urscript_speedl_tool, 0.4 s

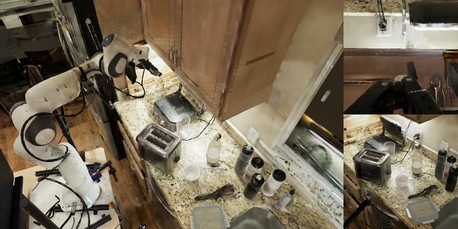R -76 749 993, 57 75 34, -50 -1 86, 40. Camera 1340, 0 74 67, 100 0 0

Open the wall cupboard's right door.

speedl(in_tool([-0.040, 0.046, -0.006, 0.00, -0.08, 0.01]), a=5)
rq_move(140)
